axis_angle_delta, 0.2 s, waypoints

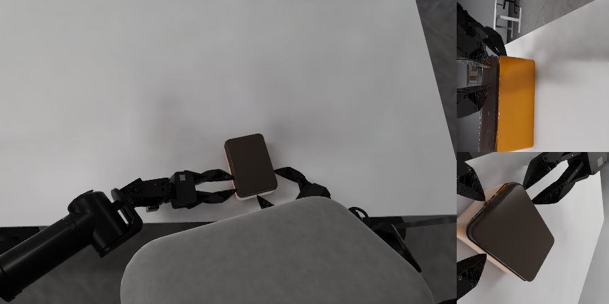R 307 -92 50, 52 67 -54, 81 -59 5, 78. L 301 2 86, 16 -88 -44, 98 18 0, 25. Camera 145 15 885, 29 -1 -96, -3 -100 0

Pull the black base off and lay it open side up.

right position: -0.5 0.8 0.1; rotation: 0.68 0.14 0.72 1.3; gripper: 7.5
left position: -0.1 -0.4 0.8; rotation: -0.41 0.35 0.84 3.8; gripper: 2.5
